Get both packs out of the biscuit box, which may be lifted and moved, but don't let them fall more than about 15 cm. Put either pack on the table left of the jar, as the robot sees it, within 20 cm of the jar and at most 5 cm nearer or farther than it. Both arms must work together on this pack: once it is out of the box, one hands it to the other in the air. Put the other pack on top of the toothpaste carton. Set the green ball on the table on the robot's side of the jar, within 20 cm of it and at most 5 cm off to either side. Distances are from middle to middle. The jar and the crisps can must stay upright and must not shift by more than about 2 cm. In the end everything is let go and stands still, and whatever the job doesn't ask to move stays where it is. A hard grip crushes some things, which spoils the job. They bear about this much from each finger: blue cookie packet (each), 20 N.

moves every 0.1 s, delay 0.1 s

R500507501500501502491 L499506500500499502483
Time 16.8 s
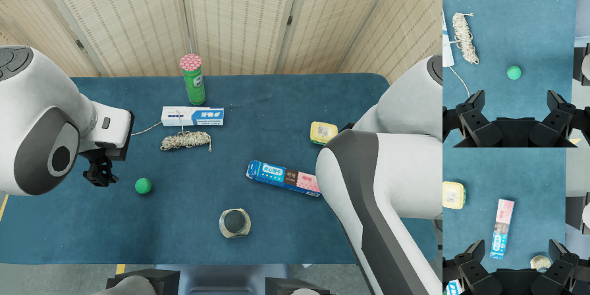C567 R563638291503600500491500400085e551555173 L437641301501600499492499400085e426555184

R501513503501501504491 L498513501499499504483
R502531507502502509494 L497528502498497508486
R503543510502503513500 L496538504497496510500
R503555512502504516500 L494547505497495513500
R503556513503504517500 L493549505497495514500
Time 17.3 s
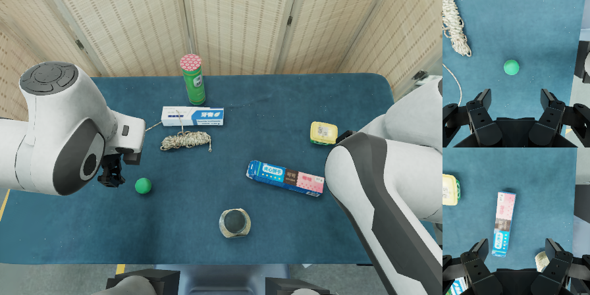C567 R563651294488599503487501401076e554553179 L436653301490599496497495400068e429552192

R502556514504505517500 L493552506496494515500
R503555513503505517500 L494553506496494515500
R502555514503504517500 L493552506497495515500
R502555515503504517500 L493549506497495515500
R503549515504504515500 L494542506497495513500
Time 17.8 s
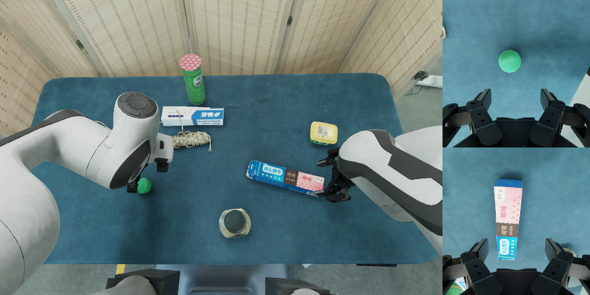C567 R565680299459591510478500403076e562548206 L432680302465593487509489401068e435548219

R503544514503504513500 L496537507497496511500
R502528510502502509500 L496524505499497508500
R502518507502501506500 L497515502499498506500
R500504504501501503500 L499505502
L500502501
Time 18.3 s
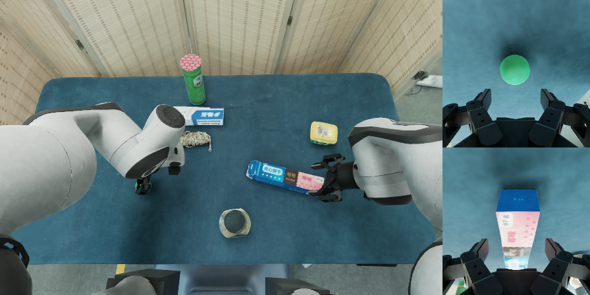C567 R566697303445582515473500404076e561551234 L430694304452586481517488402068e434550241

hold
hold
hold
R500504500 L500505499
R499509500 L500510499
R498518500 L500521498
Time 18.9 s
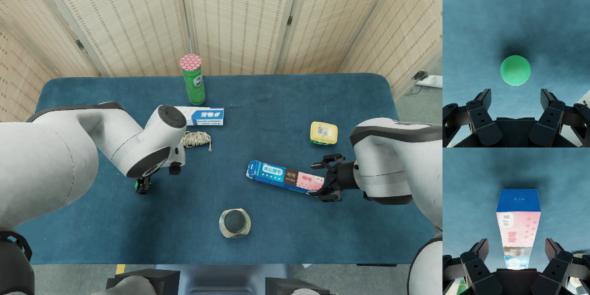C567 R566697303445582515473499404076e561552235 L430695304452585481517488402068e434551243

R498523500501501500500 L500528498
R499522500 L500526498
R500517500501502500500 L500521500
R500510502 L500511501
R500507501 L500508501
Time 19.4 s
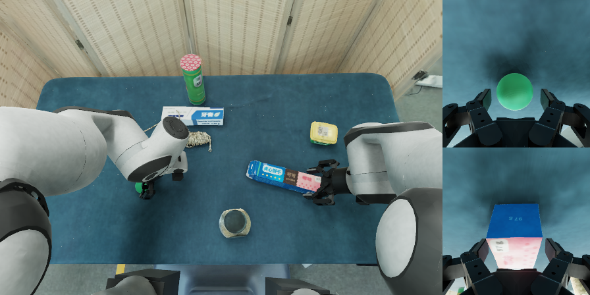C567 R565706303445582517471500404076e559556244 L430706303452585481517488402068e433555252

R500504501500500499460 L500504500501500499460
R501501500500500499460 L500502501501500500460
R501500501500500500460 L500501500500500500460
R500500500500500500460 L500500500500500500460
R500500500500500500461 L500500500500500500470
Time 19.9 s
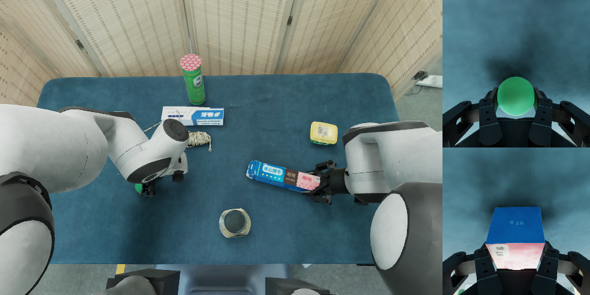C567 R565707303445582517471500404052e559556246 L430707303452586482517488402042e433555254

R500500500500500500465 L500501500500500499476
R500500500500500500465 L500501500500500499476
R496496499499500498465 L500501500500500500476
R491491499499500495490
R479478497497499489490
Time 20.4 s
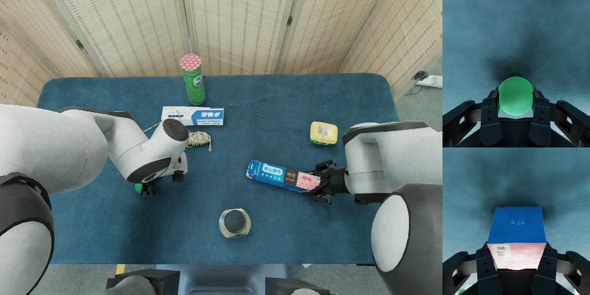C567 R564707303446583516471500404050e559555243 L430707303452586482517488402039e433555254

R469468495496499485490
R463460495495499482490
R463459493495499481490
R465460494493499478490e502493444
R463455498493499474490e493496449
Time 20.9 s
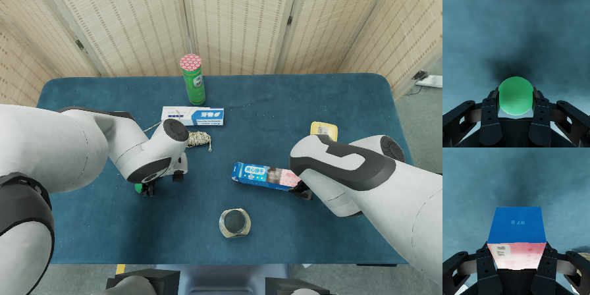C567 R549692301469595508473500404050e558548220 L430707303452586482517488402039e433555254

R461453502493500470490e485498459
R462452503492500466490e480499473
R466453507493501464490e478500491
R469455509493502465490e478501508
R480464508494502472490
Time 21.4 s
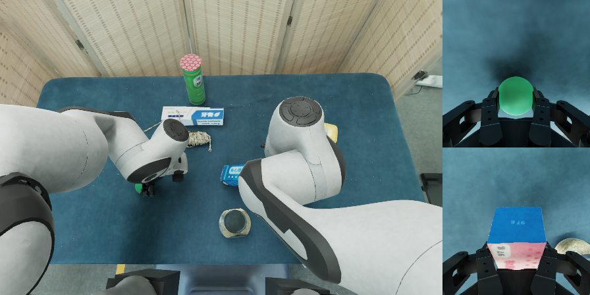C567 R533673302511599497475499403050e553547208 L430707303452586482517488402039e433555254

R491476506494501480490
R512492502497500491490
R519497497500500497490
R524501492
R525501492
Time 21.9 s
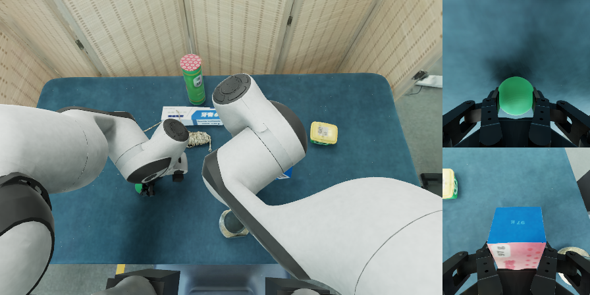C567 R532664304535593490474500403050e549547212 L430707303452586482517488402039e433555254

R523500494
R525500494
R529500492
R530500492
R531500492
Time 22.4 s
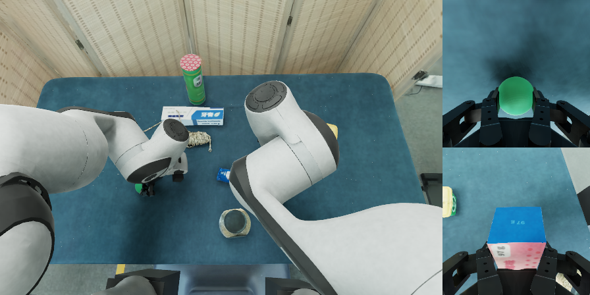C567 R547664299535593491474500404050e551547204 L430707303452586482517488402039e433555254

R531500492
R531501491
R531500491
R531500492
R531499492
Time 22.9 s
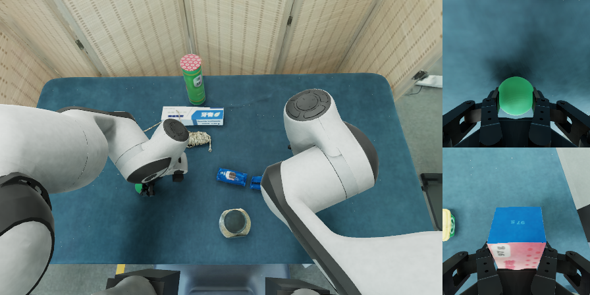C567 R563664295535593491474500404050e553548196 L430707303452586482517488402039e433555254

R529491492
R528482492
R519480494
R510484496
R502494499
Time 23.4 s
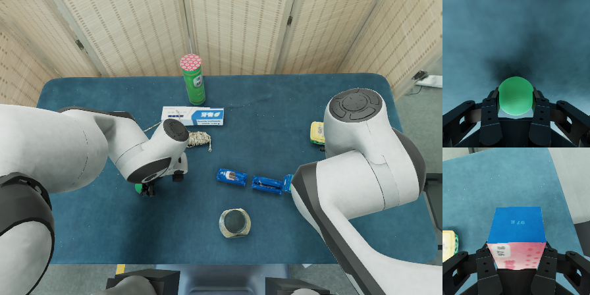C567 R576658292534593491474501403050e553550188 L430707303452586482517488402039e433555254

R500498499
hold
hold
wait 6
R500500503501501503490 L500493501
R500501505502502506490 L500485502
